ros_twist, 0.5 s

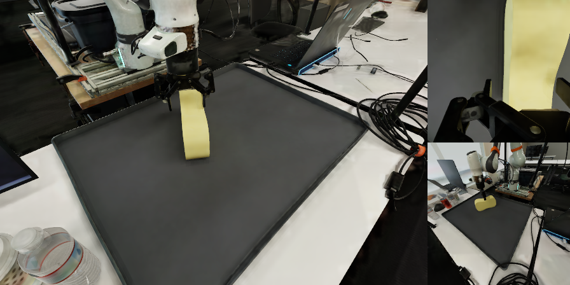R 518 -102 118, 0 2 -100, 51 86 1, 88. Camera 920 -363 465, -52 47 -72, 66 75 1

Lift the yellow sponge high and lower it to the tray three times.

twist: {linear: {x: 0.012, y: 0.018, z: 0.002}, angular: {x: 0.00, y: 0.00, z: 0.00}}
gripper: {position: 0.088}
